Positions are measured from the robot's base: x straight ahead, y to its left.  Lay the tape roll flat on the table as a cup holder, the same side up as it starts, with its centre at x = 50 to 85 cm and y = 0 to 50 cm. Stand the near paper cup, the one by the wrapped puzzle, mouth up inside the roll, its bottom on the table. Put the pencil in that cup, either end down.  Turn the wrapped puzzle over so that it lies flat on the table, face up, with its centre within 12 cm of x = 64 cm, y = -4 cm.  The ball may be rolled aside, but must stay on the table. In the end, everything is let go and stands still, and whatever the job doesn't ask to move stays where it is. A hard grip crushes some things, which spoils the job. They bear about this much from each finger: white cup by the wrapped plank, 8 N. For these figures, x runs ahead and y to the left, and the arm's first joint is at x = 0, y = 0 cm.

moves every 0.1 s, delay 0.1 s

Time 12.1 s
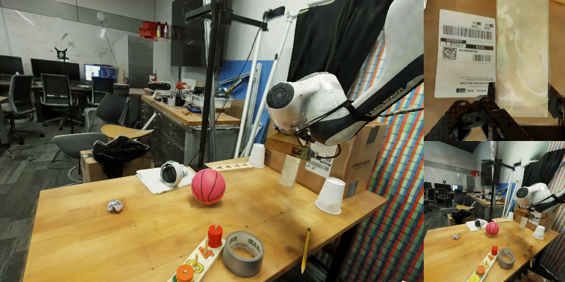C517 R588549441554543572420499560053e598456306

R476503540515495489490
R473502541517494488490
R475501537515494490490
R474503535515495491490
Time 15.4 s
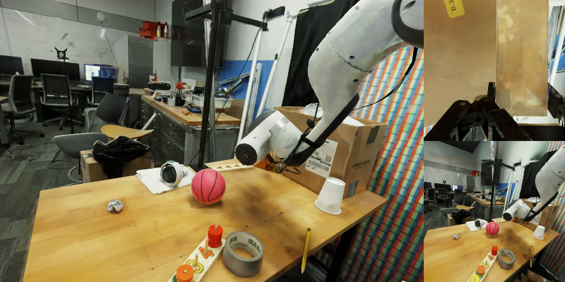C517 R570553463547501588412500547053e581472326

R487522470497500502490
R485520464494501504490
R485517459492502505490
R485514455490502506490
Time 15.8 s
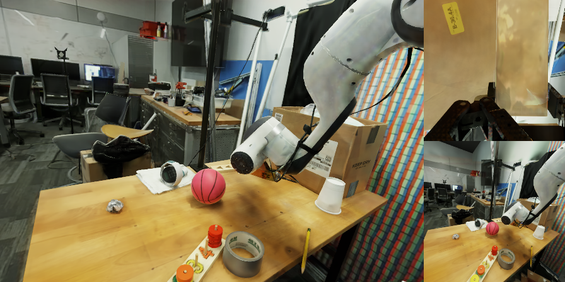C517 R564559456546505589411500546053e579472325

R484513452488502506490
R483517449484501508490
R482521447480501509490
R482525447476500511490
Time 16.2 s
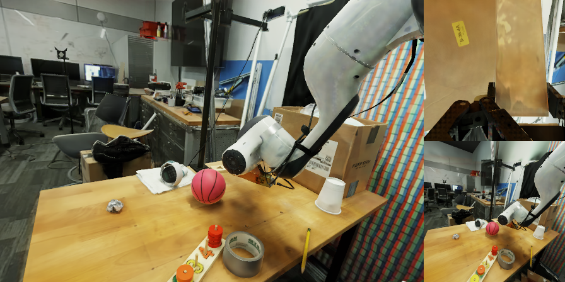C517 R558563445547516587412498548053e580468320

R482526447474499512490
R484528450473499513490
R485529452472499514490
R487532456472499514490
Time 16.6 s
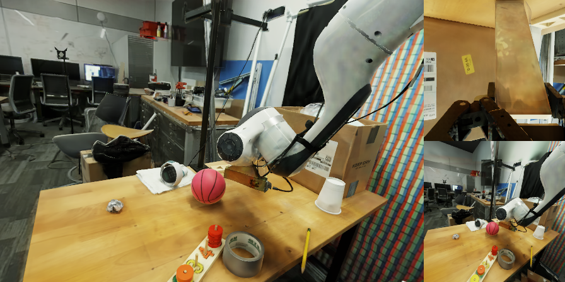C517 R552570433544540581412499548053e582464316

R488533459472499514490
R489535463473498514490
R489537465473498514490
R490538467473498514490
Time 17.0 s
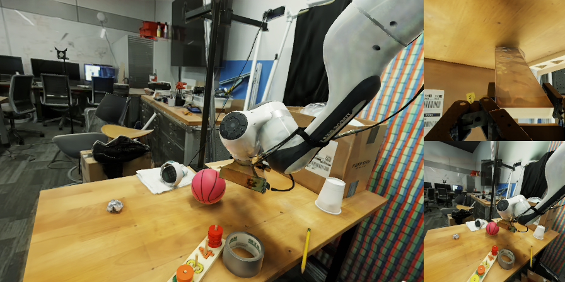C517 R548580424537563568413499549053e585463314

R491539470473498515490
R492540473474498514490
R492539477476498514490
R493532482482499511490
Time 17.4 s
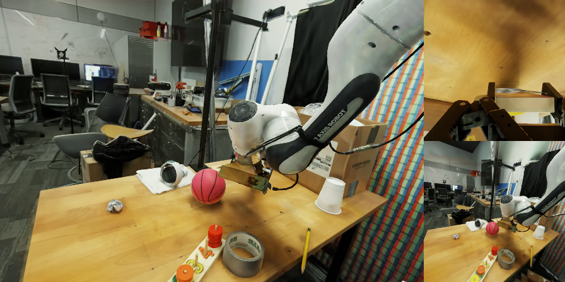C517 R546590417528582550413500548053e587463316

R493530486487499508490
R493526489490499506490
R492524490492498505490
R493521492493498505490
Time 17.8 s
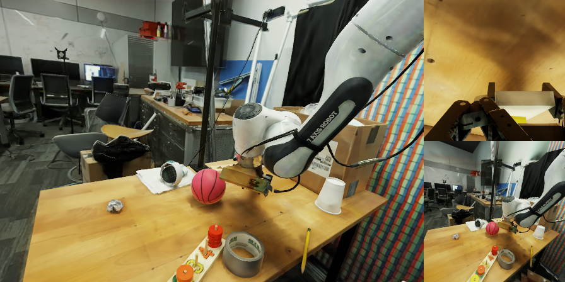C517 R546597414525587542413501549053e588465319

R493518494494499505490
R493513496495499505490
R493512497496499504490
R493512498497499504490
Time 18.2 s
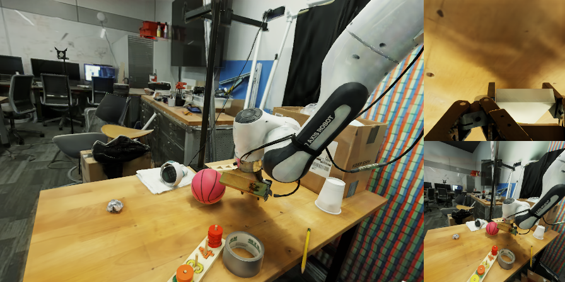C517 R545600413523589539412502548053e587466321

R493513498497499504490
R493513498497499504490
R493510499498499504490
R493508500498499504490
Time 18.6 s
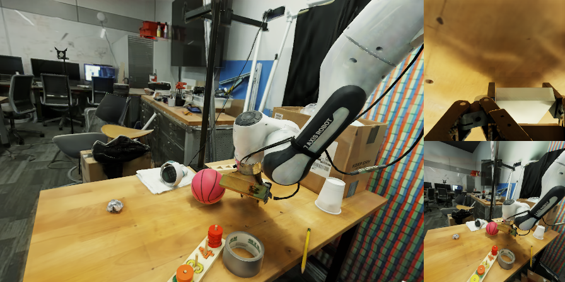C517 R545603412523590538412502548053e587467322

R493505500498499503490
R494504501499499503490
R494503501499499503490
R494503501499499503490
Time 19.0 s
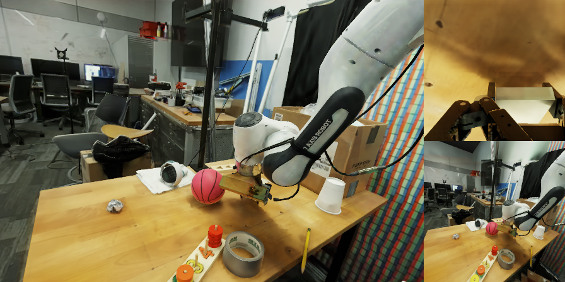C517 R545603412522590538412502548053e587467323

R495503501499500503490
R496502501
R497501500
R498500499
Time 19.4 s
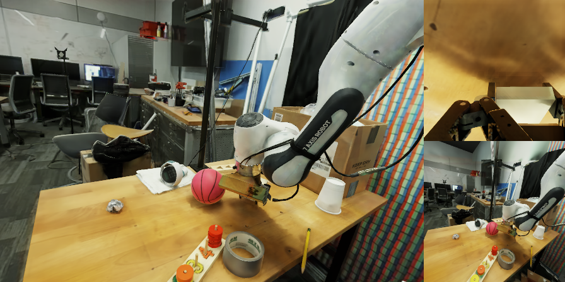C517 R544604413520590538412500548053e587467323

hold
hold
hold
hold
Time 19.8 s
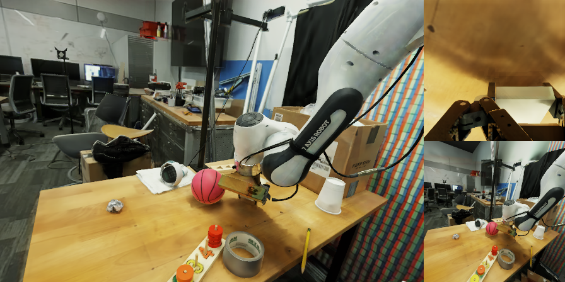C517 R543604412520591537412500548053e587468323

hold
R501500500500500500526
R501500500500500500526
R501500500500500500526
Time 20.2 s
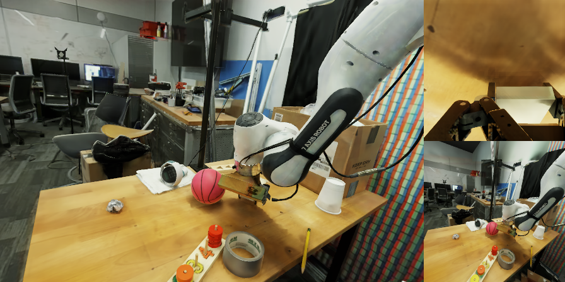C517 R543604412520591537412500548060e587468323

R501500500500500500519
R501500500500500500511
hold
hold
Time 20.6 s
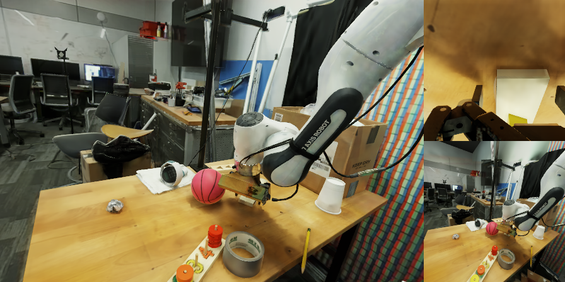C517 R543604413520591537412500548079e587467323

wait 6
R500492499
R500484499
R499467495499498499500
R498450491498495499500
R496438477495490498500
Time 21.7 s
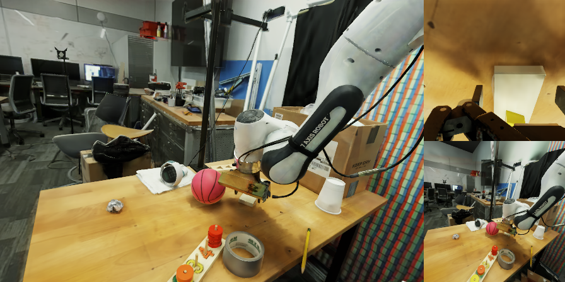C517 R541600413517592536411499546079e588465320

R497433462492485496500
R498434450489481495500
R499437443488479494500
R501447442487479494500
